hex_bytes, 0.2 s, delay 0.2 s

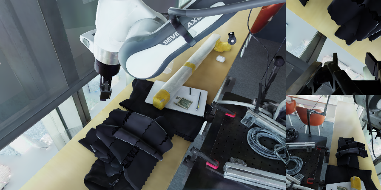R -135 457 488, -25 96 12, 10 15 -98, 51. Camera 747, 0 69 72, 100 0 0

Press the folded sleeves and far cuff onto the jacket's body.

8D88147437DC8B49AD2CF
